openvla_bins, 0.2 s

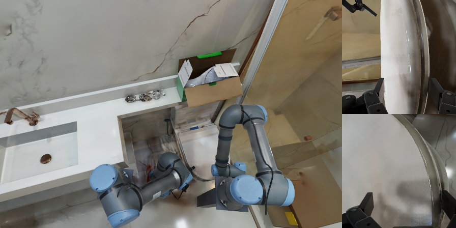R 408 452 1456, -14 -9 99, 48 86 15, 87. L 175 444 1457, 76 -36 54, -21 64 73, 62. Camera 1046, 2 -48 -88

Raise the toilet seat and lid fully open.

128 128 128 128 128 128 253 129 127 129 128 128 128 180
